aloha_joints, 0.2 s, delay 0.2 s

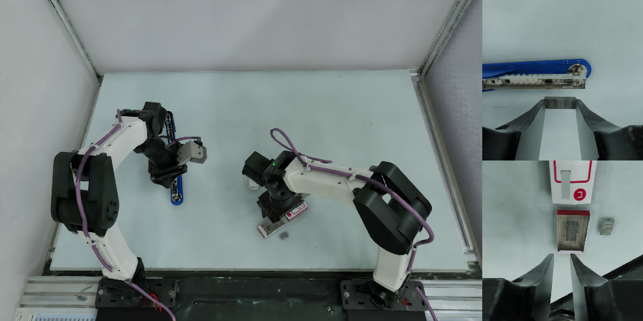R joints 51 105 69 -54 4 106, 195 -33 49, 8 -5 -100, -82 -58 -4, 20. L joints -8 103 72 -60 18 73, 301 248 72, -4 -32 -95, -98 -15 10, 34. Camera -170 3 961, 51 4 -86, 2 -100 -4
[-0.135, 1.791, 1.250, -1.045, 0.316, 1.283, 0.39, 0.882, 1.829, 1.212, -0.943, 0.076, 1.849, 0.23]

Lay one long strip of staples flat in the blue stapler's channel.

[-0.135, 1.791, 1.250, -1.045, 0.316, 1.283, 0.34, 0.879, 1.829, 1.209, -0.954, 0.072, 1.846, 0.22]
